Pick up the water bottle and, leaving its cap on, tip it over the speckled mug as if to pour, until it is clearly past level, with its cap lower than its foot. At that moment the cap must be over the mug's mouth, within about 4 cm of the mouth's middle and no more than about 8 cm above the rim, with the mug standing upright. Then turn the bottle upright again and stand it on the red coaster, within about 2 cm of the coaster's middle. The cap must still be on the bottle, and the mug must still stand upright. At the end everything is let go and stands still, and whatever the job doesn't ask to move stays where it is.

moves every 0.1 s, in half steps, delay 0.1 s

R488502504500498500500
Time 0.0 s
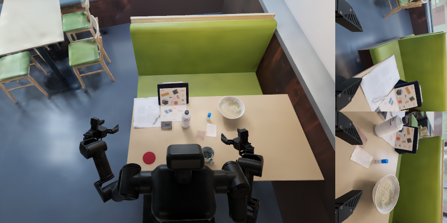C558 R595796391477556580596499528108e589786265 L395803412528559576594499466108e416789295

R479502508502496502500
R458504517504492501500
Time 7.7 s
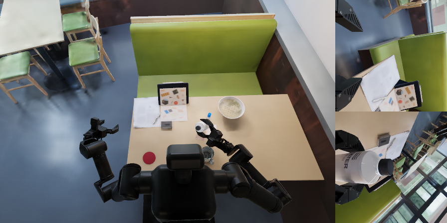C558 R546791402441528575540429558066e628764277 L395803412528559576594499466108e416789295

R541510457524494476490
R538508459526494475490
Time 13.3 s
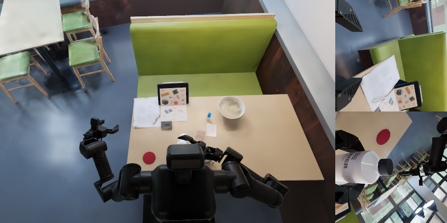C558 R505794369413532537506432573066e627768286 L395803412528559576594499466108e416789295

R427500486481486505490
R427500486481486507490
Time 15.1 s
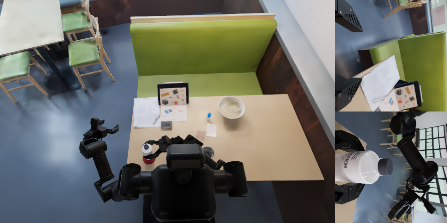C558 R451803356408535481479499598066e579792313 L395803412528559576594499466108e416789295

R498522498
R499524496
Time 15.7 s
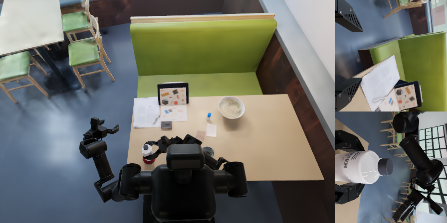C558 R450808356408535480479500598066e581791316 L395803412528559576594499466108e416789295

R500510498
R500510498
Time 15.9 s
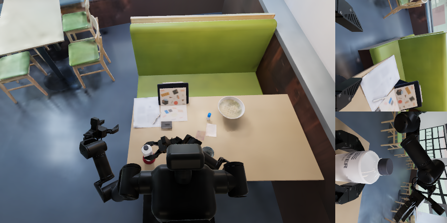C558 R450809356409535480478500598066e581791316 L395803412528559576594499466108e416789295

R500512498e513494514
R500510498e513494514
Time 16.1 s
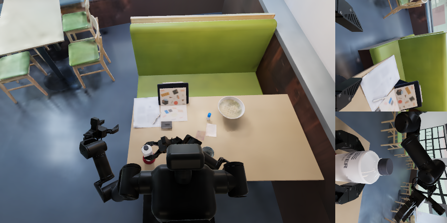C558 R450810356408535480479500598066e581790317 L395803412528559576594499466108e416789295

R502504498
R500502498
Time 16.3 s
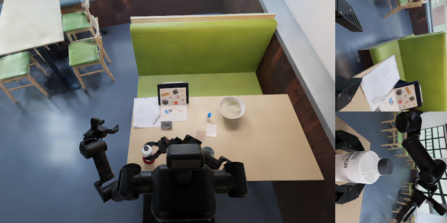C558 R450811356409535480478500598066e582790318 L395803412528559576594499466108e416789295

hold
R500500498500498502516
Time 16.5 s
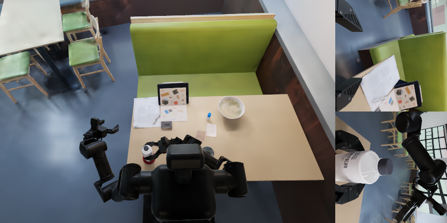C558 R450811356408535480478500598066e582790318 L395803412528559576594499466108e416789295

R500500500500498502516
R502502500500500500514
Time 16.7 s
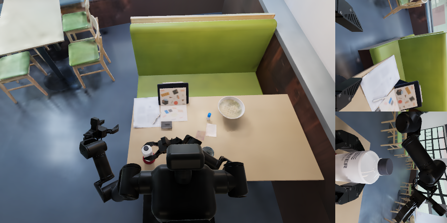C558 R450811356408534479478500598071e582790318 L395803412528559576594499466108e416789295

R502504500500500498506
hold
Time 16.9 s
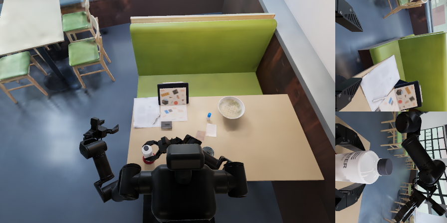C558 R450811356408535479478500598081e582790318 L395803412528559576594499466108e416789295

hold
hold
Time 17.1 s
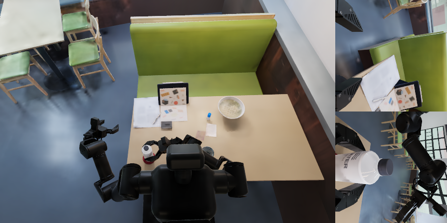C558 R450811355409535479478500598081e582790318 L395803412528559576594499466108e416789295

hold
R512496502500500500526
R523490504500500500526
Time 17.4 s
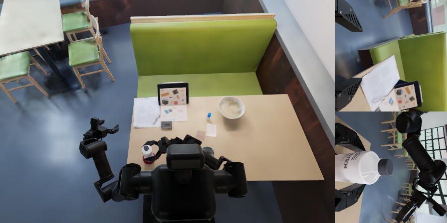C558 R451811355409535479478500597086e583790318 L395803412528559576594499466108e416789295

R540482511500500500521
R553478513500500500508
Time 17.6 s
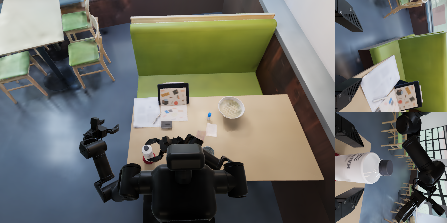C558 R453809356409535479477500597103e585789318 L395803412528559576594499466108e416789295

R557474515
R553474513
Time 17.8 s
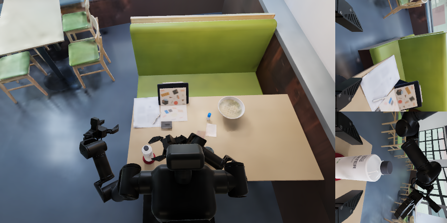C558 R459807357409535479477500597108e589788318 L395803412528559576594499466108e416789295

R532484509
R532480509
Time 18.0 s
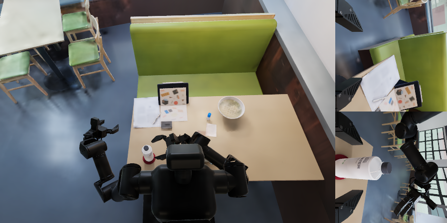C558 R463804358409535479477500597107e592787318 L395803412528559576594499466108e416789295

R542468507
R542460511
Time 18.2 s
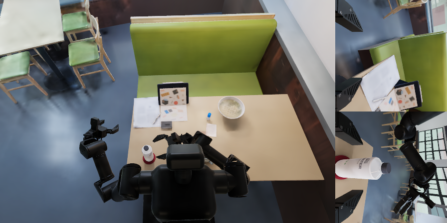C558 R468801359409535479477500597107e596786318 L395803412528559576594499466108e416789295

R532460509
R517476505
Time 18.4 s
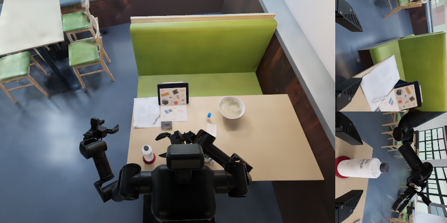C558 R470798360409535479477500597107e598785318 L395803412528559576594499466108e416789295

R507490503
R502498500
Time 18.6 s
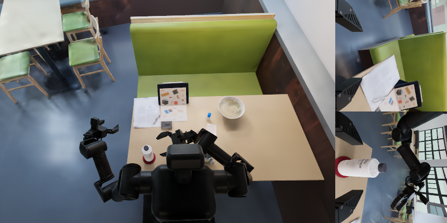C558 R472796360409535479477500597107e599785318 L395803412528559576594499466108e416789295

hold
hold
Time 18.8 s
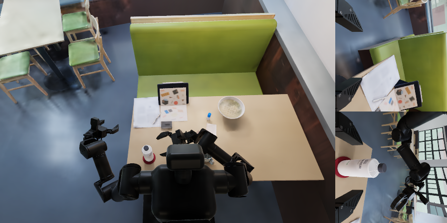C558 R472796360409535479477500597107e599785318 L395803412528559576594499466108e416789295

hold
hold
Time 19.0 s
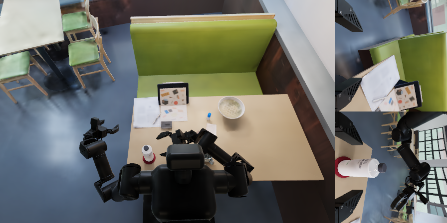C558 R472796360409535479477500597107e599785318 L395803412528559576594499466108e416789295

hold
hold
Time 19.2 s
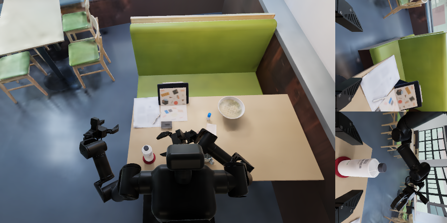C558 R472796360409535479478500597107e599785318 L395803412528559576594499466108e416789295

hold
hold
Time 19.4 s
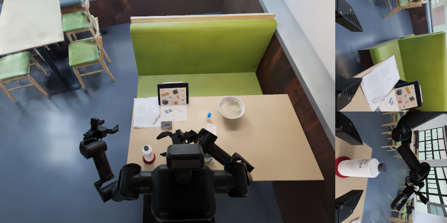C558 R472796360409535479478500597107e599785318 L395803412528559576594499466108e416789295

hold
hold
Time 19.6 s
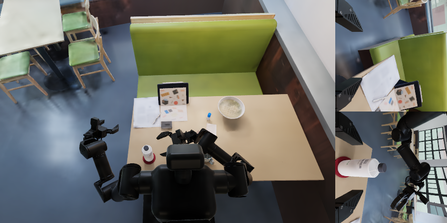C558 R472796360409535479478500597107e599785318 L395803412528559576594499466108e416789295

hold
hold
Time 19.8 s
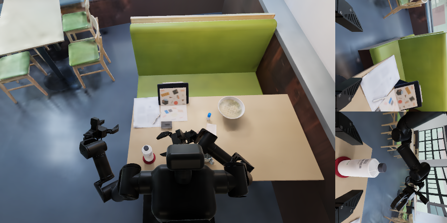C558 R472796360409535479478500597107e599785318 L395803412528559576594499466108e416789295

done
